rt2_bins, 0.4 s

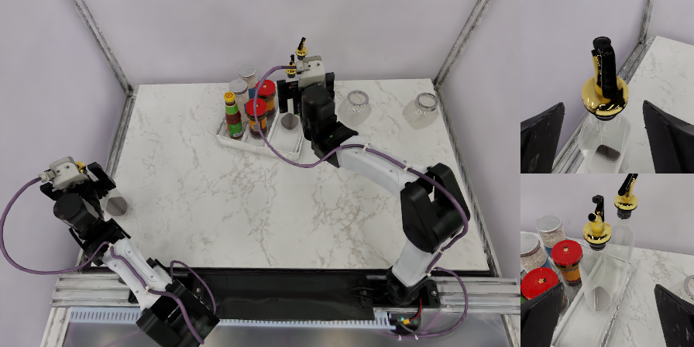R 475 -62 271, 99 12 -10, 13 -99 6, 85. L 239 496 233, 87 49 -2, 49 -87 1, 75. Camera -174 0 949, 49 6 -87, 2 -100 -5

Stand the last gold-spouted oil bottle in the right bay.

0 124 86 117 127 139 132 0 128 128 128 127 129 128 27
